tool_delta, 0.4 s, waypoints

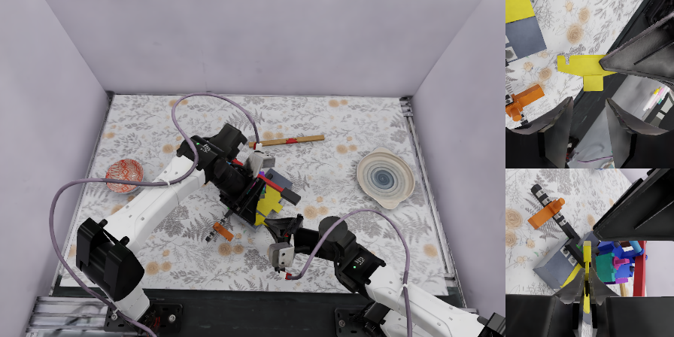R 34 740 222, -91 27 30, 2 -72 69, 3. L -13 724 240, 57 80 -20, 56 -56 -61, 36. Camera 909, 0 89 46, 100 0 0

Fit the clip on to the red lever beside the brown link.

R499507500498499503497 L521509448503516503501
